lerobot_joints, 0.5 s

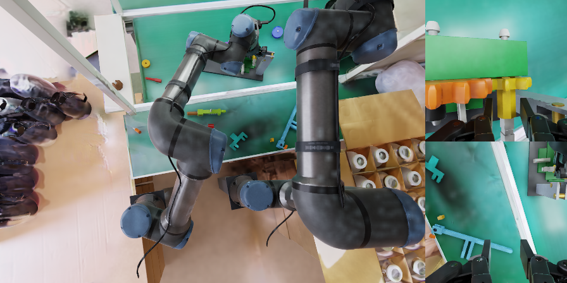R joints -99 -90 -82 -98 91 -83, 458 -447 379, 0 1 -100, 95 -31 0, 33. L joints -120 -138 -60 -52 71 -18, 639 -392 122, 12 -44 -89, -30 -87 39, 31. Camera 140 -14 994, 13 -11 -99, -18 -98 8
{"right_j1.pos": -99.5, "right_j2.pos": -89.9, "right_j3.pos": -82.0, "right_j4.pos": -98.4, "right_j5.pos": 90.8, "right_j6.pos": -82.6, "right_grip.pos": 38, "left_j1.pos": -120.0, "left_j2.pos": -138.1, "left_j3.pos": -60.0, "left_j4.pos": -51.7, "left_j5.pos": 71.4, "left_j6.pos": -18.3, "left_grip.pos": 36}

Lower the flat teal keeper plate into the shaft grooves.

{"right_j1.pos": -108.7, "right_j2.pos": -95.9, "right_j3.pos": -75.7, "right_j4.pos": -98.9, "right_j5.pos": 90.7, "right_j6.pos": -91.9, "right_grip.pos": 38, "left_j1.pos": -117.2, "left_j2.pos": -128.2, "left_j3.pos": -71.5, "left_j4.pos": -51.1, "left_j5.pos": 65.6, "left_j6.pos": -3.9, "left_grip.pos": 35}
